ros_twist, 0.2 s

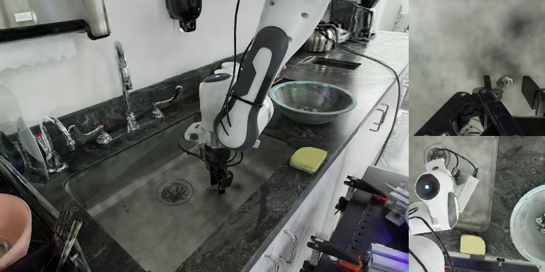R 523 76 22, 0 1 -100, -86 50 1, 40. Camera 193 590 572, 50 -69 -52, -82 -57 -3

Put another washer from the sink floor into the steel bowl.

twist: {linear: {x: 0.001, y: -0.001, z: 0.002}, angular: {x: 0.00, y: 0.00, z: -0.02}}
gripper: {position: 0.040}
